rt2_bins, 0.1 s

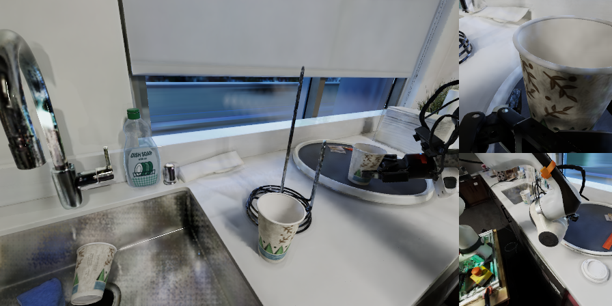R 593 -98 64, 71 64 -31, 67 -74 0, 85. Camera 228 513 352, 84 -36 -41, -38 -93 5

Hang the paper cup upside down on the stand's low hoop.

0 127 128 129 128 128 128 5
